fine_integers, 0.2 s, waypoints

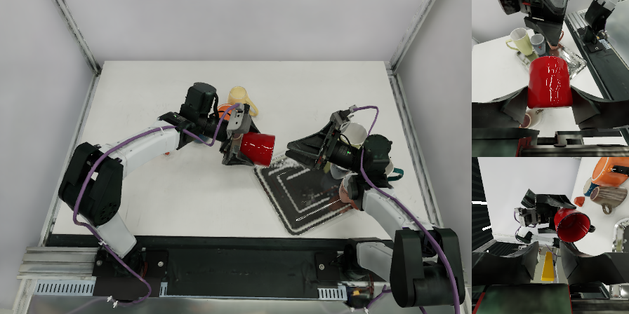R 244 -128 234, 44 90 3, 16 -5 -99, 50. L 278 -32 177, -17 -93 -32, -97 21 -11, 86. Camera -182 -6 940, 49 3 -87, 2 -100 -2
24394,-12806,23430,-15463,2295,-4907,4992,27839,-3227,17743,12082,-16323,10010,8647

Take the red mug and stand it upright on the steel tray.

24434,-12865,22823,-15435,2534,-4953,4966,27302,-3788,18594,11417,-16043,9938,4469
